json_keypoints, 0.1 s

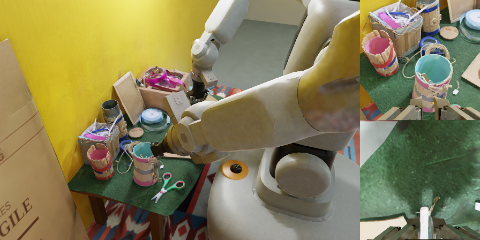R 418 -262 12, 12 -13 -98, 73 68 0, 13. L 384 228 228, 53 -42 -74, -62 -78 0, 15. Camera 136 758 789, 26 -74 -62, -95 -33 0
{"right": {"points": [403.4, -245.9, 129.7, 406.0, -272.9, 11.6, 430.1, -250.5, 11.6]}, "left": {"points": [320.1, 278.2, 316.5, 372.9, 214.1, 228.2, 394.4, 241.1, 228.2]}}

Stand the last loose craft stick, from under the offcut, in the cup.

{"right": {"points": [403.4, -246.2, 127.8, 409.4, -269.7, 9.6, 426.6, -253.7, 9.7]}, "left": {"points": [320.0, 278.1, 316.5, 372.8, 213.8, 228.2, 394.7, 241.4, 228.3]}}
